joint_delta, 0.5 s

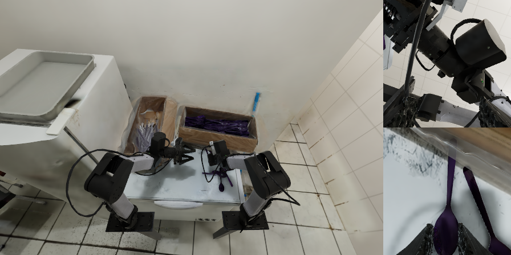R joints 20 97 37 3 -1 5, 337 -143 62, 51 20 -84, 28 -96 -6, 23. L joints -24 95 39 33 63 -85, 273 -18 221, 1 -98 -17, 28 -16 95, 55. Camera -116 12 940, 62 -3 -79, -1 -100 3

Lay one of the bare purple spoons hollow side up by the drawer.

R525583523568557529501 L500500500500500500501
